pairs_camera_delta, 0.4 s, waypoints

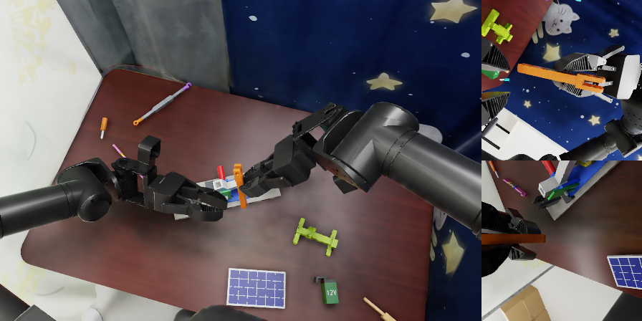R 12 53 770, -71 45 55, -12 69 -71, 12. L -45 105 815, 94 28 -21, -33 53 -78, 25. Camera 969, 0 -36 -93

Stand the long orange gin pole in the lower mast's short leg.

R: position x=-72 y=-19 z=+44 rotation rx=+19.3 ry=+0.5 rz=-18.2 grip=-12 | L: position x=-80 y=-37 z=+47 rotation rx=+0.5 ry=-23.8 rz=+4.0 grip=+1
